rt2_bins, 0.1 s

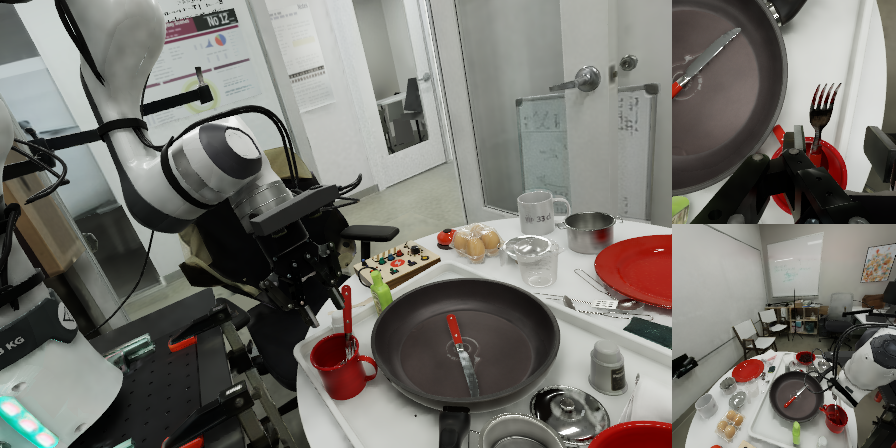R 350 10 190, 10 -41 -91, -98 -22 -1, 48. Camera 240 -477 510, 31 89 -35, 87 -41 -28

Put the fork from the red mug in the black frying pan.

0 129 124 118 128 128 127 114
